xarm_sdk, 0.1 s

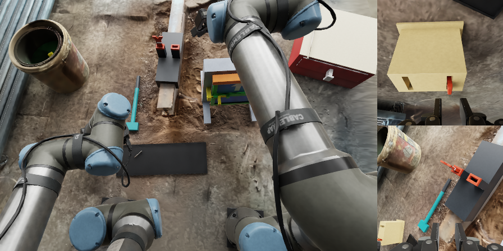R 604 -30 326, -1 67 -74, 48 -65 -59, 22. L 217 337 159, -35 57 -74, -85 -52 0, 24. Camera 159 -57 831, 27 6 -96, 8 -100 -4
right.set_servo_cartesian([604.4, -29.7, 326.4, -141.4, -18.6, 22.6])
right.set_gripper_position(212)
left.set_servo_cartesian([216.7, 336.9, 159.2, -180.0, 42.1, -58.4])
left.set_gripper_position(233)

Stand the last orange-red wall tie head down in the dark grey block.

right.set_servo_cartesian([587.0, -54.1, 343.3, -149.9, -32.6, 43.4])
left.set_servo_cartesian([216.7, 336.8, 159.3, -179.9, 42.0, -58.4])
left.set_gripper_position(238)
